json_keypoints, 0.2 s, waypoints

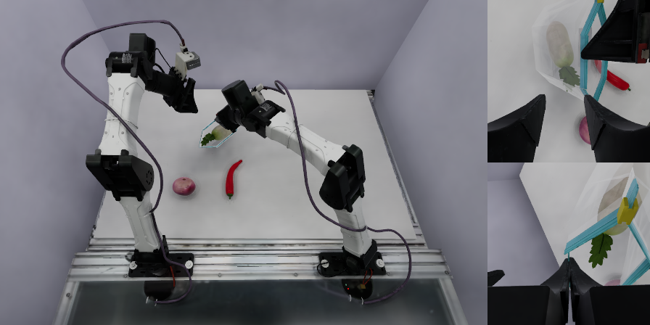R 432 123 215, 68 38 -63, -38 -55 -75, 1. L 431 203 281, 34 -66 -67, -81 -57 14, 45. Camera -117 43 856, 50 0 -86, -1 -100 0
{"right": {"points": [349.7, 77.1, 290.1, 435.5, 128.4, 222.9, 427.6, 116.8, 207.2]}, "left": {"points": [390.1, 281.4, 361.5, 404.3, 184.2, 285.3, 457.3, 221.1, 276.0]}}

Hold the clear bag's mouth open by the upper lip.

{"right": {"points": [347.9, 75.0, 298.5, 435.8, 126.5, 234.3, 428.6, 115.9, 219.0]}, "left": {"points": [390.0, 281.1, 361.4, 404.4, 184.0, 285.1, 457.4, 221.0, 276.0]}}
